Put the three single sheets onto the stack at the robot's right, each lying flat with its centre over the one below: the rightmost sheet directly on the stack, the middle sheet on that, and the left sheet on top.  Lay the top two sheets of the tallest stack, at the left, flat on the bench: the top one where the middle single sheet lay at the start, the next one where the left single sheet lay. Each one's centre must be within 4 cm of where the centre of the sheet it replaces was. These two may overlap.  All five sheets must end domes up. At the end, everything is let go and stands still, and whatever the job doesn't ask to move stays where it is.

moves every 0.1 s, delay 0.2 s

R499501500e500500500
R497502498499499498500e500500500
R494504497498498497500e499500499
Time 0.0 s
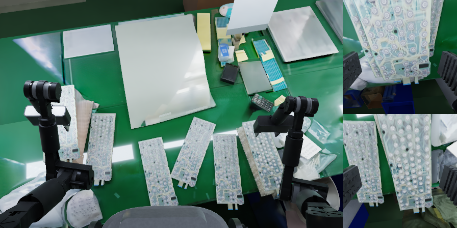C564 R601808376501600502600499501080e610790309 L383784373497600496600503500080e396778323

R490507496498497497500e498501498
R487509494498497495500e497502497
R485511492497496494500e497502497
R482513490497494493500e497502497
R480514488497494492500e496502496
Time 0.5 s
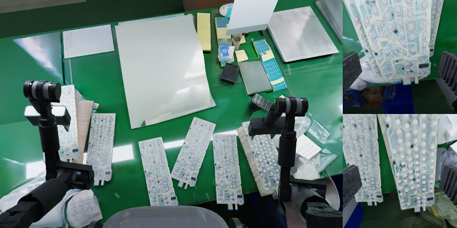C564 R596813373508600498599492507080e609791308 L383784373497600496600503500080e396778323

R479516486497493491500e496502496
R478517485497492490500e496502496
R477517483497491489500e495502496
R477518481498490488500e496502495
R478518479500490487500e497502494
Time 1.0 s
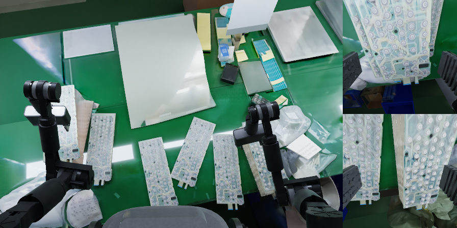C564 R586821367524597495596478519080e607792306 L383784373497600496600503500080e396778323

R479518477501489487500e497502494
R479518476501487487500e497502495
R481517475502487487500e497501495
R482517475503486486500e498501496
R484516474504485486500e498501496
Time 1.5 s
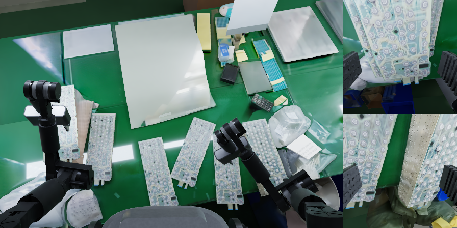C564 R575830355546589503582456536080e605793303 L383784373497600496600503500080e396778323

R485514474506484487500e500501496
R486514474507483488500e501501497
R488513475508482489500e501500497
R490511476508482490500e501500498
R491510476509481490500e501500499
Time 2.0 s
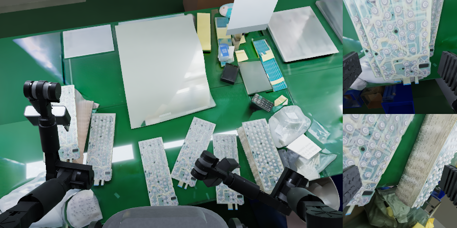C564 R567839342562574528557434549080e605794301 L383784373497600496600503500080e396778323

R491509477510480491500e501499500
R492507477510480493500e502499501
R493506478510480494500e502499502
R494506480510480495500e502499503
R494505480510479497500e502498503
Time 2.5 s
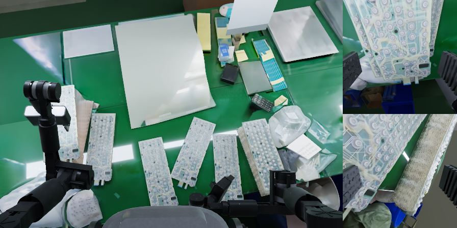C564 R562843330556556561528418550080e605793301 L383784373497600496600503500080e396778323

R495504480509479498500e502498504
R496503482509480498500e501498505
R497502482508481499500e501498505
R497502482507481500500e501498505
R497502484507482501500e500498505
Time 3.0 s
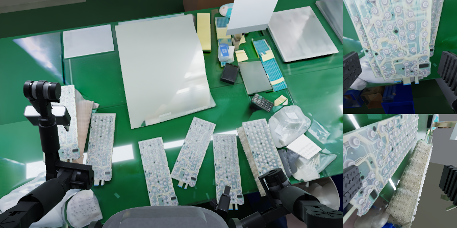C564 R559846320530541586507409540080e606793303 L383784373497600496600503500080e396778323

R498501485506483501500e500498506
R499501485505484501500e500498506
R499501487504485501500e500498505
R500500488503487501500e500498505
R501500490503489501500e500498504
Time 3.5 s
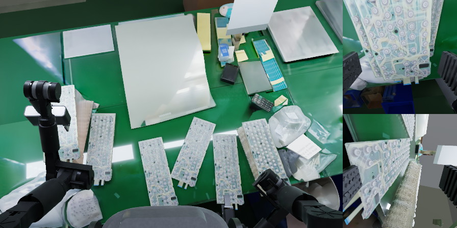C564 R558847311498530595497405530080e605792305 L383784373497600496600503500080e396778323

R500500492502490501500e500498504
R501500493501492501500e500498503
R501499495501495501500e500499502
R501499497501497501500e500500501
Re500500500
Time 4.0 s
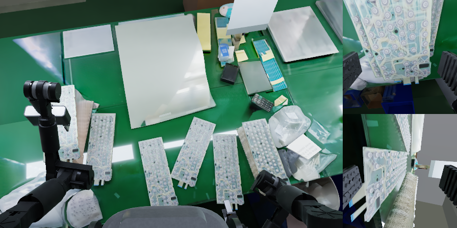C564 R557847307483527595495404526080e605791307 L383784373497600496600503500080e396778323

hold
hold
hold
hold
R500506501502500500460
R499512501504500500460
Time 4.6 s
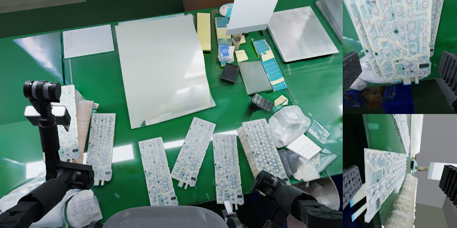C564 R557847307481526595495403525080e605791307 L383784373497600496600503500080e396778323

R499514501505500500464
R499514500504500501482
R499513500504500501492
R499513500504500501500
R499514500504500501500
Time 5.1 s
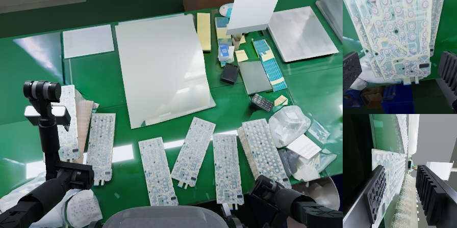C564 R557852309481518596496402518030e604793303 L383784373497600496600503500080e396778323

R500508499
R500508500505500500495
R499511502510500502495
R500511501509500501500
R498506504504500500495
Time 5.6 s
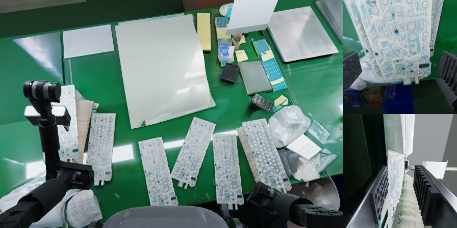C564 R557858310480508598498400508025e602797297 L383784373497600496600503500080e396778323

R497502509502500500495
R498501511502500501500
R498501510502500501500
R498500509
R498500508
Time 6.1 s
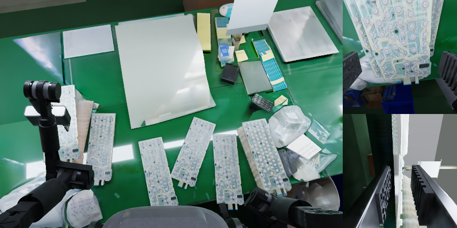C564 R556861313480501598500400501020e600798293 L383784373497600496600503500080e396778323

R499499508
R499499506
R500500503501500500479
R500500501501500500479
R500500500500500500495
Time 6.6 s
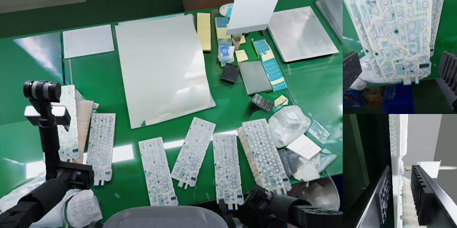C564 R555860316480500598500400500013e599798295 L383784373497600496600503500080e396778323

R500500500500500500495
R500500500500500500495
R500494500
R500488500
R500486501
R500486501
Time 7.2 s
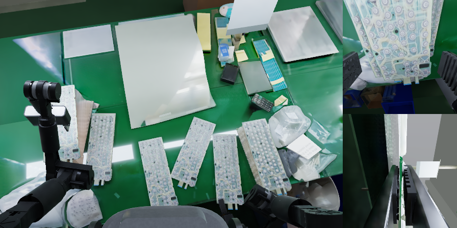C564 R555859316480500598501400500005e599797296 L383784373497600496600503500080e396778323

R500491501
R500497501
hold
hold
hold
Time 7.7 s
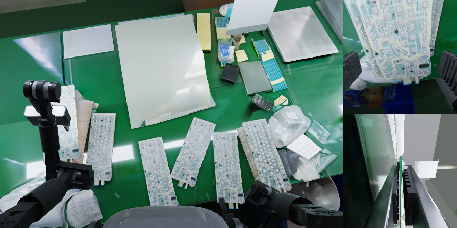C564 R555854316480500598501400500005e601795301 L383784373497600496600503500080e396778323

R504494500501498500495e503497505
R515480499502493500495e511490518
R529466498503488500495e520482530
R540458499503486500495e523476536
R542461501502489498495e521475533
R529474502500493498495e515482522
R512490502500497499495e506492509
